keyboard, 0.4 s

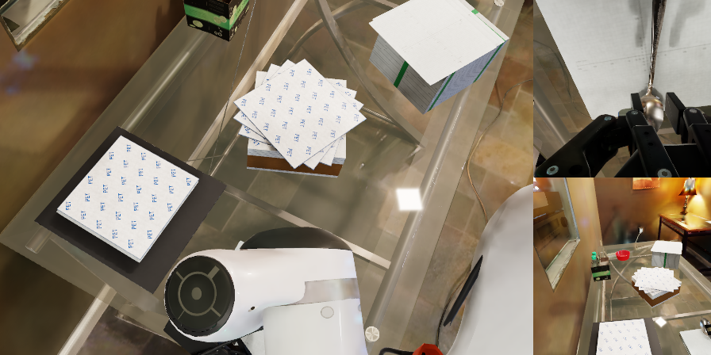R 46 723 163, 23 95 23, -79 5 61, 28. Camera 801, 5 89 45, 100 -6 0

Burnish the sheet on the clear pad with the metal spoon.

> d1 f7 s1
